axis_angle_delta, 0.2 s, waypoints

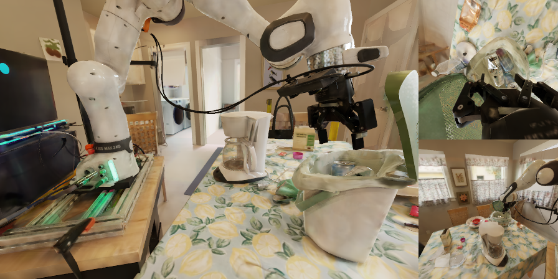R 626 -288 270, 18 -13 -98, -5 99 -14, 85. Camera 268 -629 407, 12 96 -27, 99 -14 -4

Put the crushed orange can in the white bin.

position: -4.0 -0.7 -0.4; rotation: 0.67 -0.51 -0.54 3.8; gripper: 8.5
